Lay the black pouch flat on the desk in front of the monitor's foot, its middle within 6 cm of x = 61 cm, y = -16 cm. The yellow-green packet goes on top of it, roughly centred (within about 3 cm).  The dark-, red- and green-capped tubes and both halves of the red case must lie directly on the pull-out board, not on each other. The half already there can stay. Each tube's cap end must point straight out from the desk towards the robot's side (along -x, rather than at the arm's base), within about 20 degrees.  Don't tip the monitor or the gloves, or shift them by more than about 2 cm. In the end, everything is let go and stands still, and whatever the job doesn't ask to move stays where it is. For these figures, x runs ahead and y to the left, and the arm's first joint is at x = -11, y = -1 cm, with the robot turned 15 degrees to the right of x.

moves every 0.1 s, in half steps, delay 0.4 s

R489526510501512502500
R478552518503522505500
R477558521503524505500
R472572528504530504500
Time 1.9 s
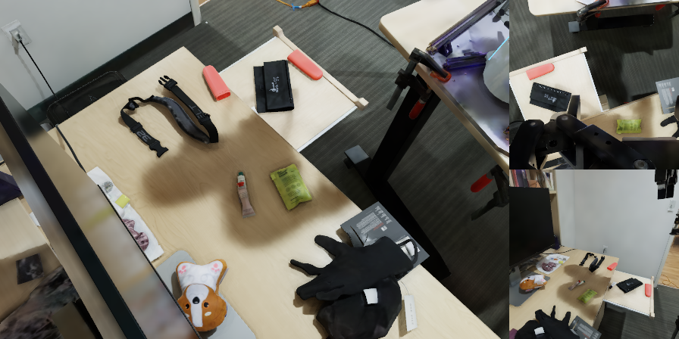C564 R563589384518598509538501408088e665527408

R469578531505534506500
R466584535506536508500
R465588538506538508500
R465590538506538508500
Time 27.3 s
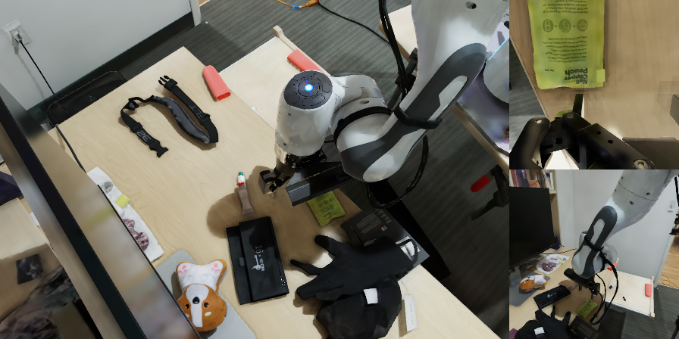C564 R520709337499600499410498456081e595558362

R553478511508500498500
R542480512506502499500
R537480511506502499500
R533478508
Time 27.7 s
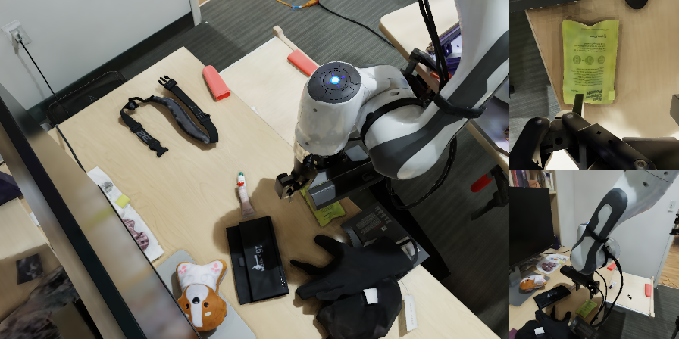C564 R529700331499600497412498452081e602551363

R532478506
R532478506
R527480509
R522482512
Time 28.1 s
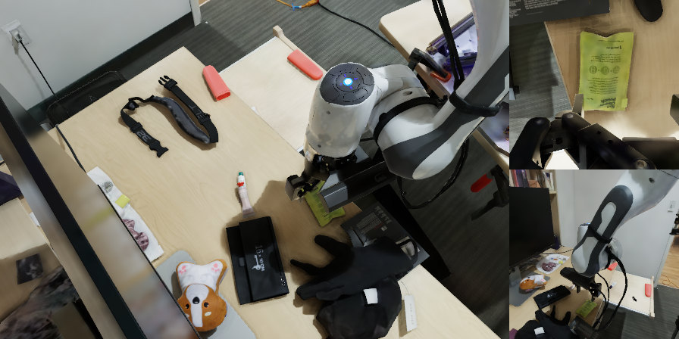C564 R533699330501600498413499451081e605549363

R516484514
R514486515505500502500
R513486512
R511490508
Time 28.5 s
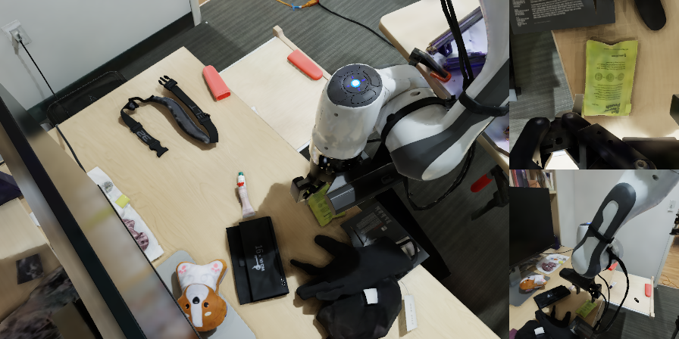C564 R535698329501600498413500451081e606547363

R506494504
hold
hold
R497504499
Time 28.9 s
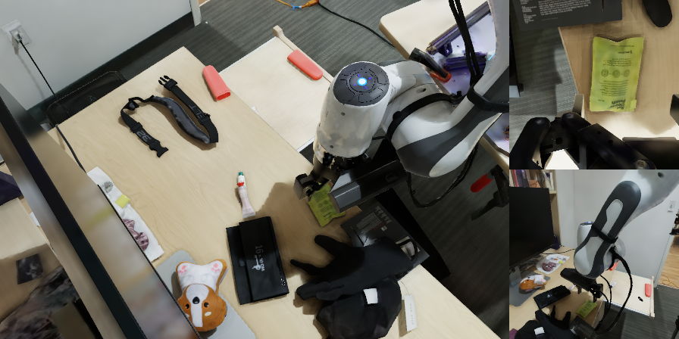C564 R537697330500600500413500451081e607546363

R497504499
R497504499
R497504499
R497504499
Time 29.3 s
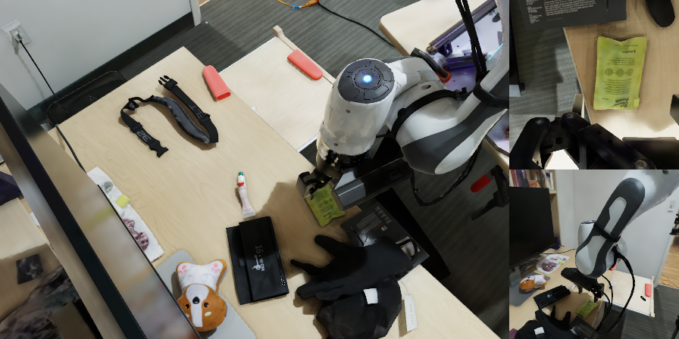C564 R538696331500600500413500452081e609545364

R497504499
R497504499
R497504499
R500528496500502500500
R503550492
R504564489
R502554486
R497550486
R492542484496506502500
R490538485496506500500
R491534487496506500500
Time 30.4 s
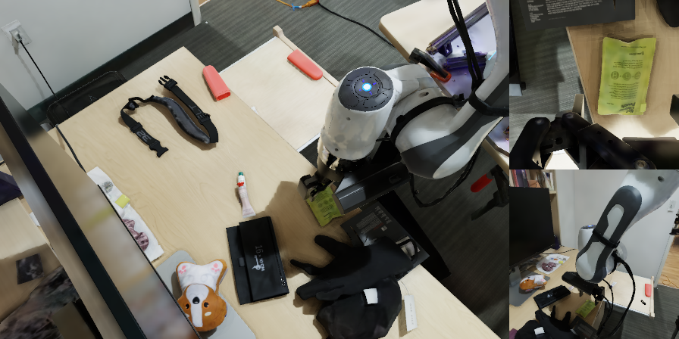C564 R539701331500600501413501451081e607547362

R491532487496506500500
R491528487496504500500
R491528487496504500500
R492526488494504501500
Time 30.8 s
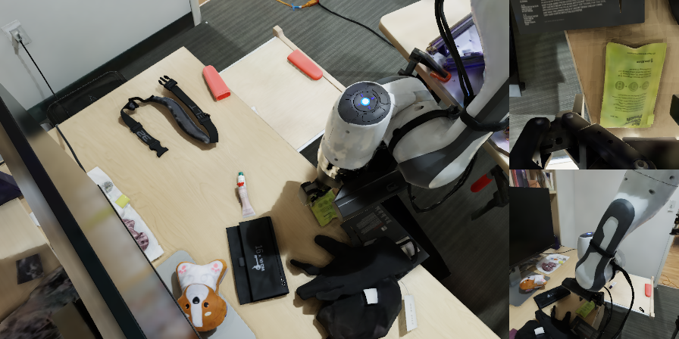C564 R540706331500600502413501451081e605551359

R492524488494504501500
R493518490494504501500
R493512490496504500500
R492508488496504500500
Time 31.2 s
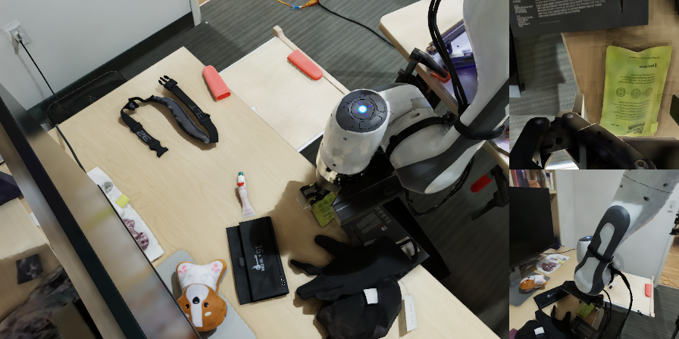C564 R540710331500600503413502451081e603554358

R492506488496504500500
R493506490496504500500
R495506489496504500500
R495506491
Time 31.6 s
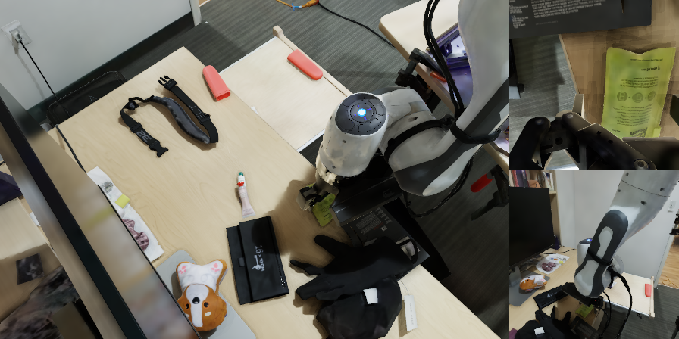C564 R540712331500600502412501452081e602555357

R496504496
R496504497
hold
hold
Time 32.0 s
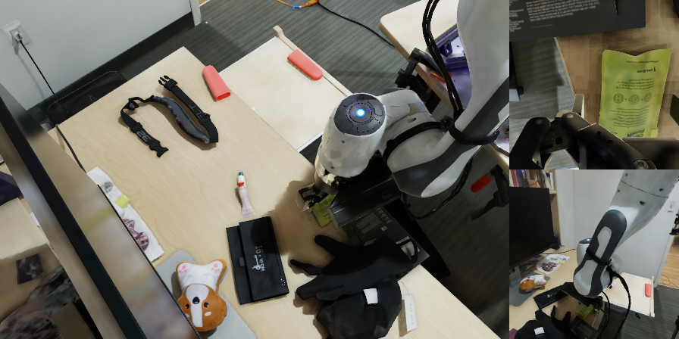C564 R539712330500600501412501453081e602555357

hold
hold
hold
R501498502500500500460
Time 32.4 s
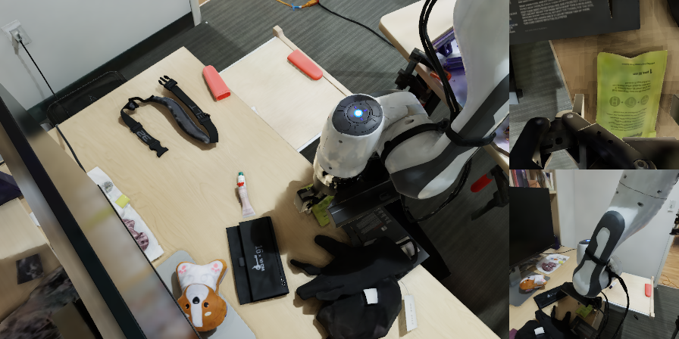C564 R539713329500600500411500454081e601556357

R501498502500500500460
R501498502500500500460
R501498502500500500460
R501498502500500500460
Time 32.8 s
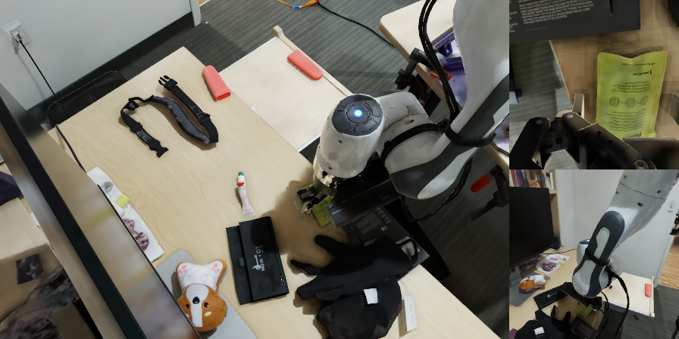C564 R539713329500600500412500453080e601556357

R503498501500500500460
R503498501500500500460
R503498501500500500460
hold
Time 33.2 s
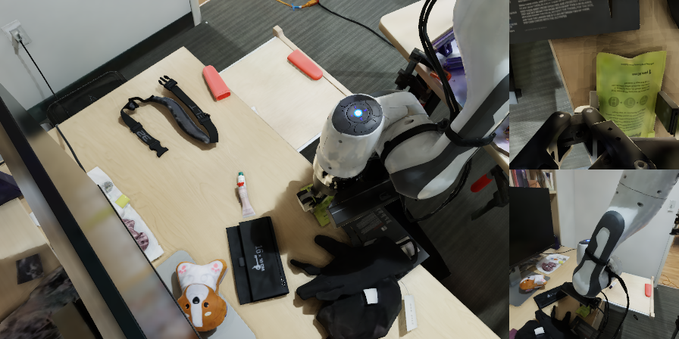C564 R538713329500600500412500453056e601556357

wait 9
R503476501
R501454502
R479424481500508500490
R459400463501516497490
R443414446501518497490
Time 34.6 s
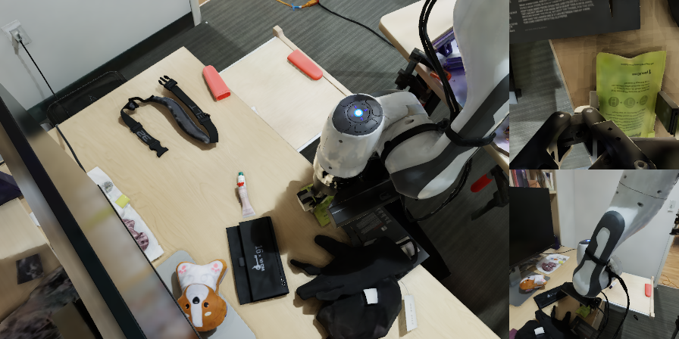C564 R539713329500600500412500453056e601555358

R432438431504518498490
R426468430504516498490
R442494451506512499490
R435510452508512498490
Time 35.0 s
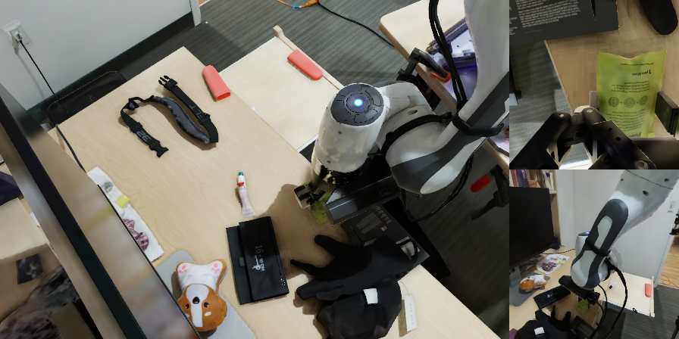C564 R535704327499600499410499456056e604552359

R429520449508512498490
R419520438508514498490
R432520449509512500490
R428522447507512501490
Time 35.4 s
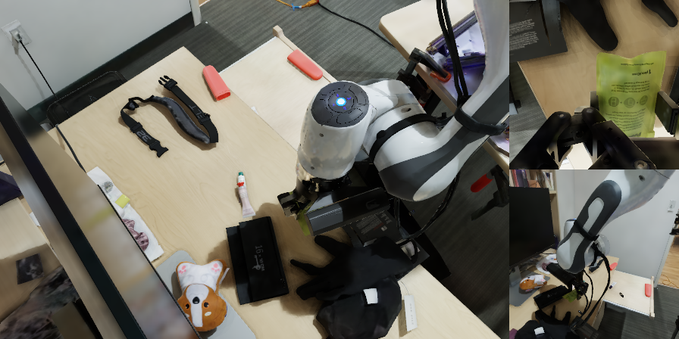C564 R528695317500600496408498462056e605552358

R426526443507512501490
R425524440509512500490
R433524447508510498490
R443536457506510499490
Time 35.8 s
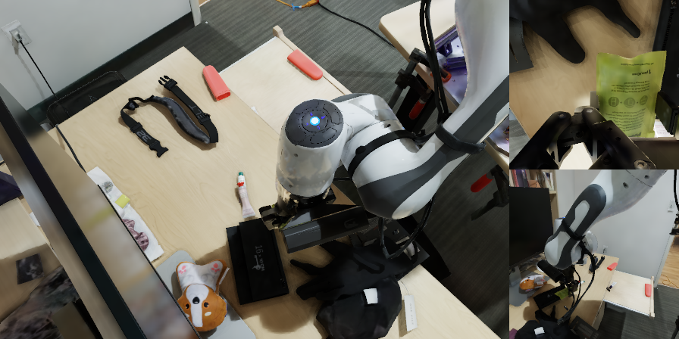C564 R519696310500600497406499467056e601558355

R454546467507510501490
R463550476506510499490
R469548480506510499490
R473542482506508499490
